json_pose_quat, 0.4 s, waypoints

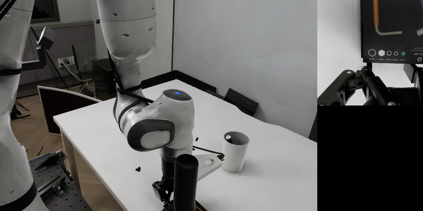R 374 -138 28, 0 -1 -100, -100 3 0, 49. Camera -14 -527 630, 57 68 -47, 77 -64 0
{"arm": {"position": [0.374, -0.138, 0.028], "rotation": [0.003, 0.696, -0.718, 0.004], "gripper": 0.049}}

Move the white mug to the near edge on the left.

{"arm": {"position": [0.371, -0.135, 0.026], "rotation": [0.003, 0.696, -0.718, 0.003], "gripper": 0.050}}
